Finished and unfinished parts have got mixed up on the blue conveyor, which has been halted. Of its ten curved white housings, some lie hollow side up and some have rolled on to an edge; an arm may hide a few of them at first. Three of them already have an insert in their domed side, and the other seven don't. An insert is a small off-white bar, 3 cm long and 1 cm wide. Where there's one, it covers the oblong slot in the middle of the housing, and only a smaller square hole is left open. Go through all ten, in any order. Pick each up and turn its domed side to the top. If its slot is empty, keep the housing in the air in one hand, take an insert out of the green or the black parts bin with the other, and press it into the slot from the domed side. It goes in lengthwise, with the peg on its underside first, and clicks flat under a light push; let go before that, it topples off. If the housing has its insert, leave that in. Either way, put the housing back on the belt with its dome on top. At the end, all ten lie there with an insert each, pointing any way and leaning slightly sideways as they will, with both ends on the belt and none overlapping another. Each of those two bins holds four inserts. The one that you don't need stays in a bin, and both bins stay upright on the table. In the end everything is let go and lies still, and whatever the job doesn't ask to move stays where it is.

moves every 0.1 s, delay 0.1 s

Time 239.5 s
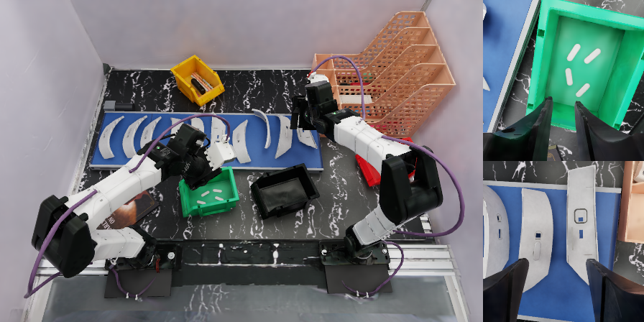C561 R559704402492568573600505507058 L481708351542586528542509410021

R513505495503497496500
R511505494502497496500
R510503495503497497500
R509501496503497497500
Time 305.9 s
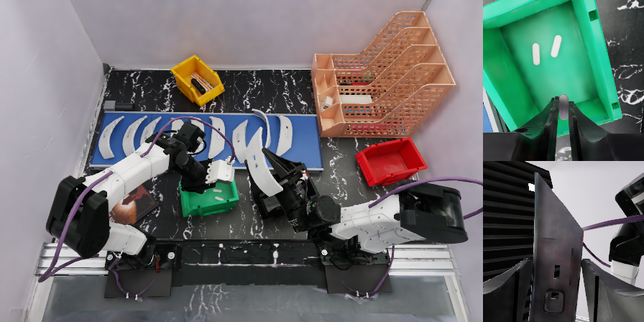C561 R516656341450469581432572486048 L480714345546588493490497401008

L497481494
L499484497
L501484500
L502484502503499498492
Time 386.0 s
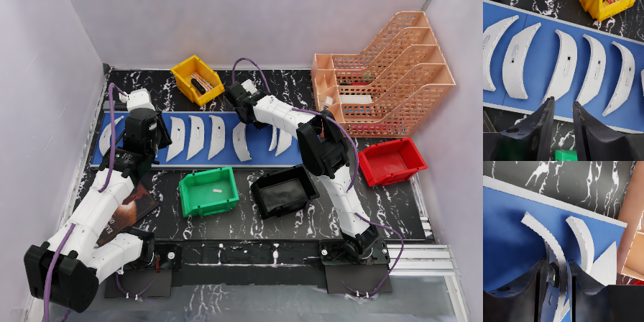C561 R537722416538569562573437526018 L451684379492549587597482519017

R484500493499500502500 L500500500500500500540
R480496493 L500500500500500500533
R476492492499498500500 L500500500500500500529
R474488493 L500500500500500500515
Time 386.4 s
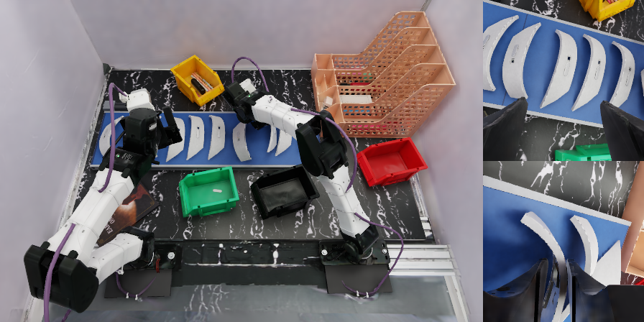C561 R534722415536570561575439526018 L451684379492549587597482519081

R480479495501500496500
R480476495501500497500
R487470495501500498508
R494464494499499498508
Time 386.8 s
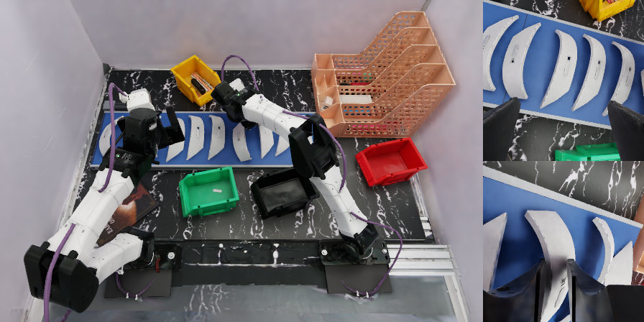C561 R525720414533573560577442528019 L451684379492549587597482519089

R510453494501501500515
R521444495503504502509
R525450495504504501507
R532442493507506506509
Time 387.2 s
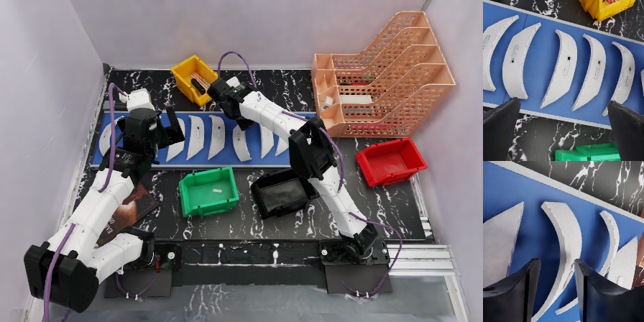C561 R523717411530577557579447531033 L451684379492549587597482519089

R541437493510509510509
R541441494511509511506
R540443498514510514509
R539450498515510516509
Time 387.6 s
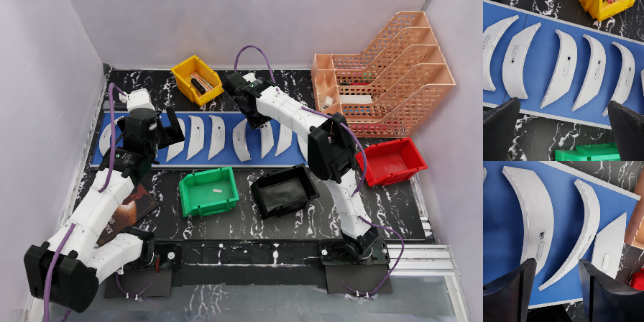C561 R532709406527580554585454525043 L451684379492549587597482519089

R535459497513509514507
R537461497514510515509
R537461498516511516508
R534466498514509514506
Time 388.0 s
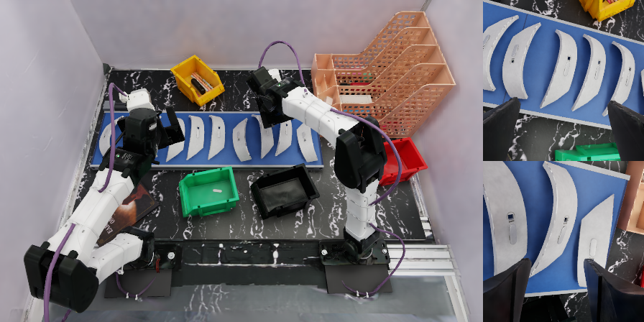C561 R543704401520581555593467515055 L451684379492549587597482519089

R536464498516510515509
R536464499517510516509
R534469497515509513507
R536466497516509513509
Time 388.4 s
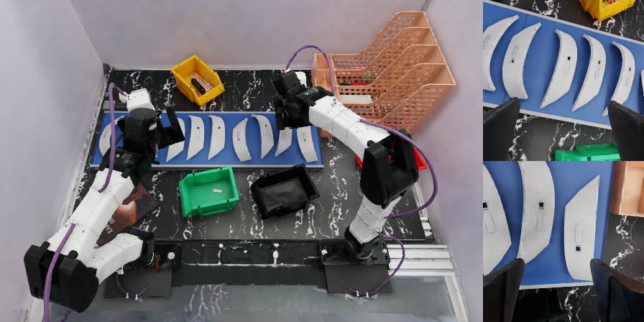C561 R553702396513580558598481504066 L451684379492549587597482519089

R536466497518509514509
R534471496516508512506
R537470494517509513509
R537469496518509514509
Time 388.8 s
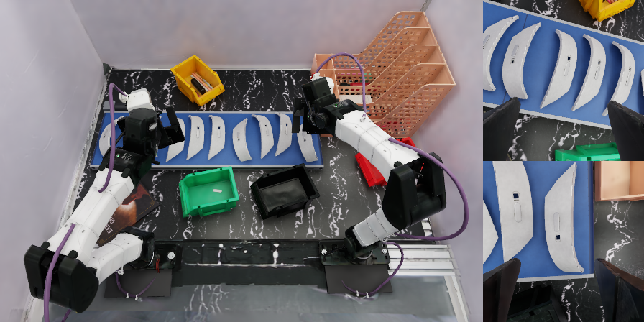C561 R563699391506577563600497494075 L451684379492549587597482519089

R534473495516508511507
R535472495516509511507
R531473497516508510506
R530477495515507509505
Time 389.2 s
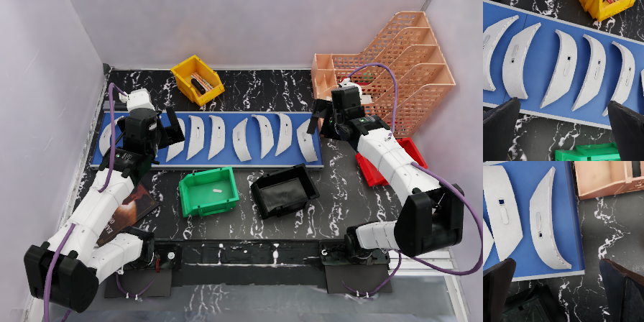C561 R573697387501572570598512485086 L451684379492549587597482519089

R524478499513506506500
R520477501513505504500
R518479502512504503500
R519481500511504502500
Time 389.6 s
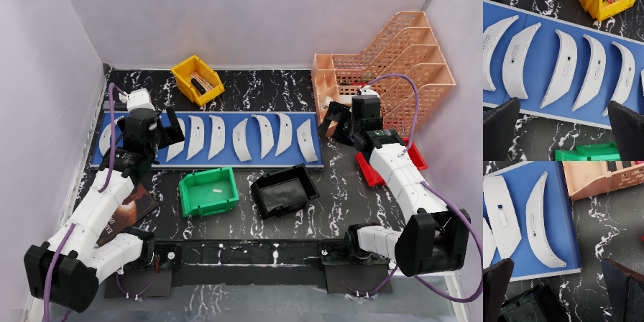C561 R579696384498567574595524481088 L451684379492549587597482519089

R520480500511505501500
R517479501511505500500
R514481502510504499500
R515482502509504499500
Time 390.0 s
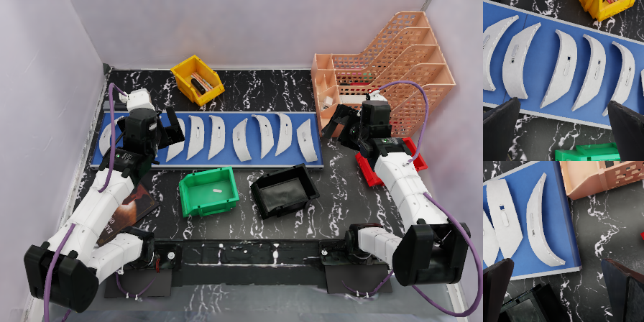C561 R582695382496564576593530479088 L451684379492549587597482519089

R517482502509504499500
R517482502509505498500
R514482503509504497500
R511482504508503496500
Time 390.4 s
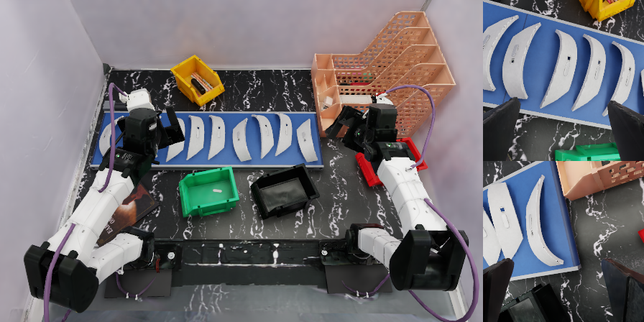C561 R584695381495563578591534478088 L451684379492549587597482519089

R510483505508503495500
R510484505507503495500
R511484505507503495500
R511483505507503495500
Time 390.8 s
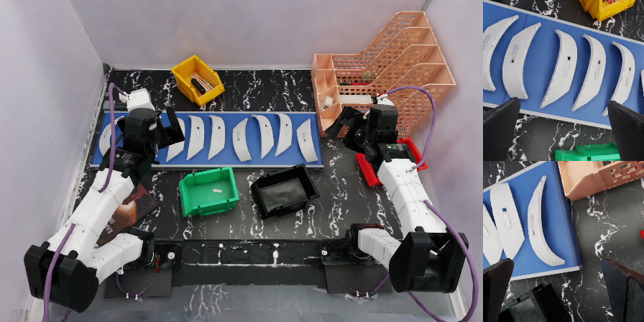C561 R584695381495562578591535479088 L451684379492549587597482519089

R511484505507503495500
R508488504505502495500
R506492504503502496500
R504496503501501497500
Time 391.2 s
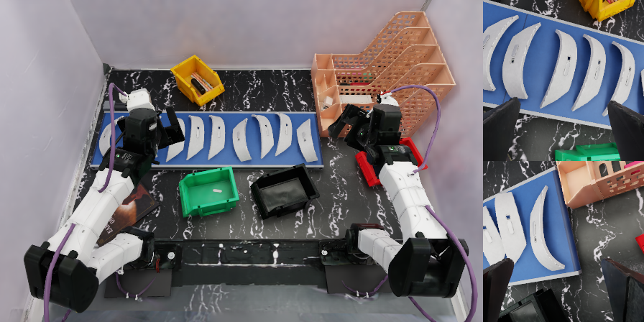C561 R585692382497558581591534479088 L451684379492549587597482519089

R502496502
R501497502
R500497502
R499498501
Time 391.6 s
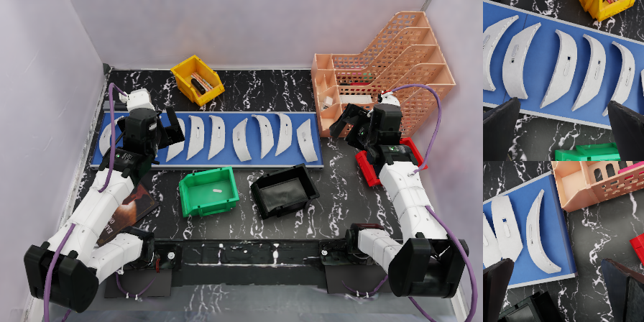C561 R586691382499557582592532478088 L451684379492549587597482519089

hold
hold
R500502500
R500502500
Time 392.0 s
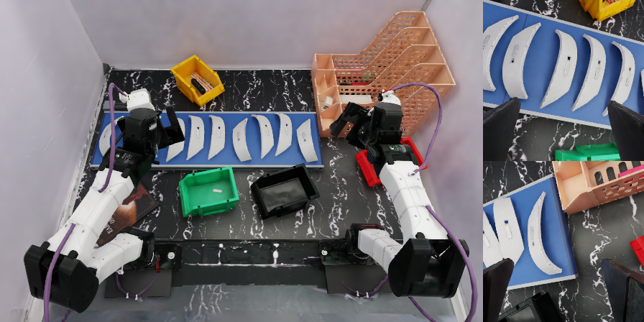C561 R586690382499557582592532479088 L451684379492549587597482519089

R499502499
hold
hold
hold
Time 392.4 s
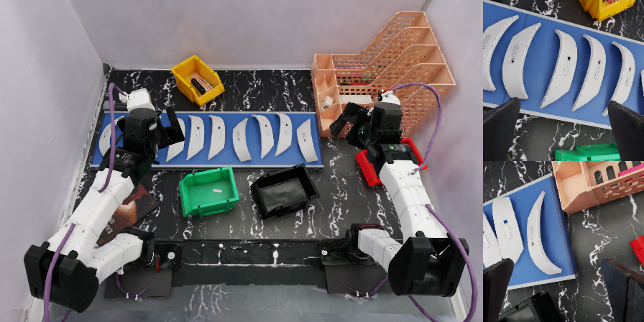C561 R586691383499557582592532478088 L451684379492549587597482519089

hold
hold
hold
hold
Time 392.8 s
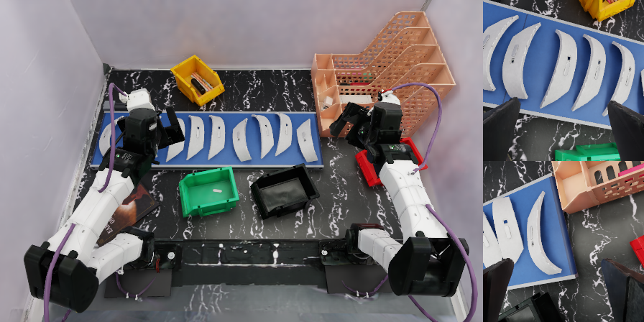C561 R586691383499557582592532478088 L451684379492549587597482519089

hold
hold
hold
hold
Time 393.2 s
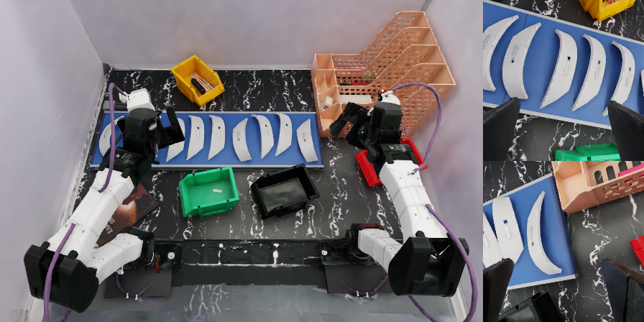C561 R586691383499557582592532478088 L451684379492549587597482519089

hold
hold
hold
hold
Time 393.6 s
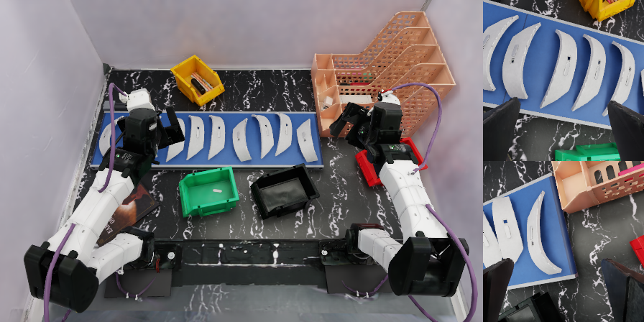C561 R586691383499557582592532478088 L451684379492549587597482519089

done
